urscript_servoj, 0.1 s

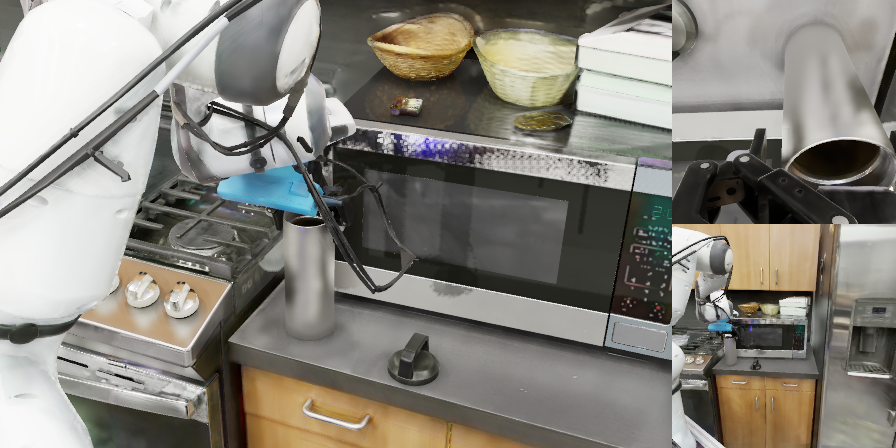R joints -4 24 39 -118 -35 152 31, 552 368 172, 28 14 -95, -46 89 -1, 89. Camera -93 -521 780, 54 69 -47, 79 -62 0
servoj([-0.0756, 0.4238, 0.6775, -2.0561, -0.6101, 2.6597, 0.5362])
rq_move(0)

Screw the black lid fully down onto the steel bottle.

servoj([-0.0914, 0.3984, 0.7063, -2.0527, -0.5685, 2.6308, 0.5079])
